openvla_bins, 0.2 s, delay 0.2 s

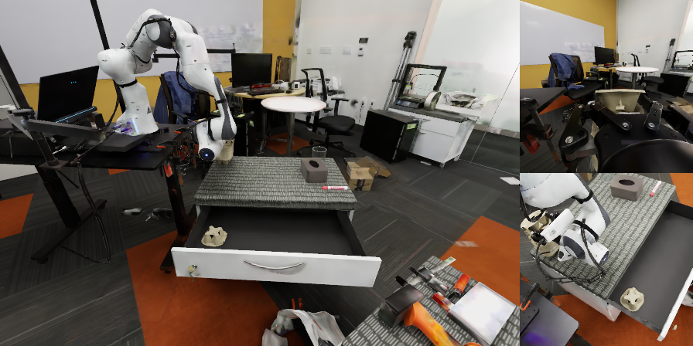R -199 -242 1283, 9 -48 87, 100 8 -5, 88. Camera 598, 0 -88 -47

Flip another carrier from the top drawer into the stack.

127 131 124 128 128 128 255
